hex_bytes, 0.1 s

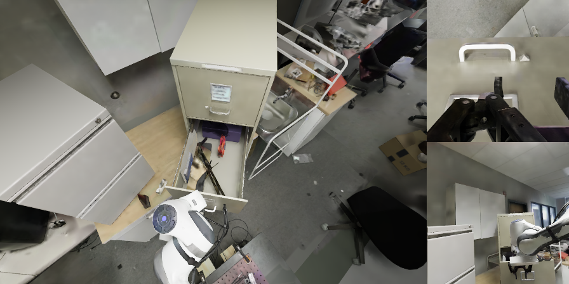R -91 818 148, 10 96 25, -98 4 22, 53. Camera 1178, 0 86 51, 100 0 0

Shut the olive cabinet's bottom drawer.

7C27587F37F57BF7F8664
